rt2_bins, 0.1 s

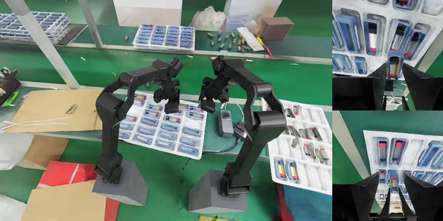R 351 -114 107, 1 37 -93, -100 9 3, 44. L 342 -6 83, -1 -36 -93, 100 2 -2, 23. Camera -121 5 700, 57 6 -82, 10 -99 0

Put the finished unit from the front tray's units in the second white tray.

0 127 132 127 128 128 131 125 128 128 128 128 128 128 217
